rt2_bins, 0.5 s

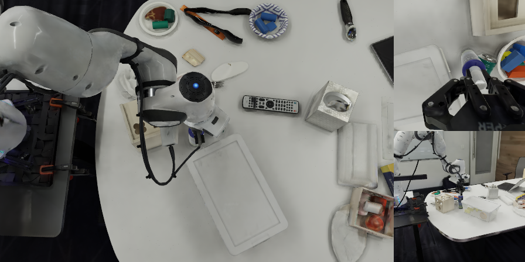R 587 23 161, -1 0 -100, -19 98 0, 27. Camera 595 -241 1139, -1 25 -97, 100 2 0

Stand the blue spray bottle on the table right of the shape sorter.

0 128 128 161 128 128 128 255
